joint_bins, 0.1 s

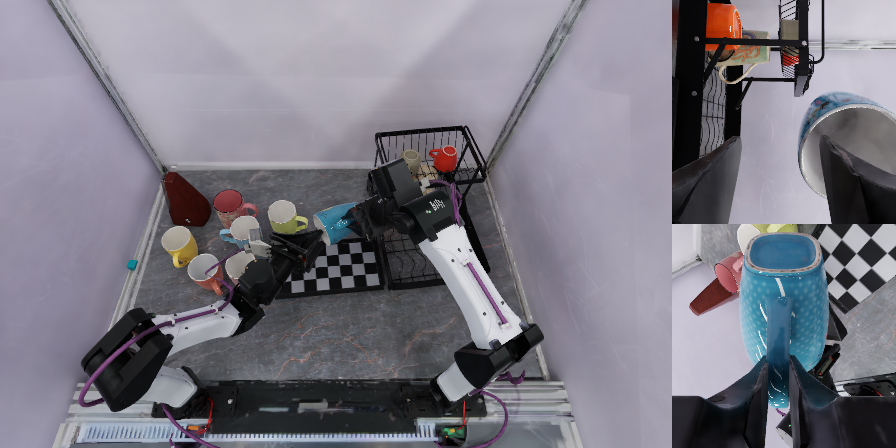R joints 28 93 111 -69 -2 90, 331 -73 322, 52 34 -78, -68 -39 -62, 15. L joints -43 86 35 48 -14 -89, 338 7 217, 88 -47 -5, 4 -3 100, 58. Camera -94 -40 981, 53 0 -85, 0 -100 0

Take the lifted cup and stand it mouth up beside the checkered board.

128 128 128 128 128 128 1 127 131 130 129 127 128 171
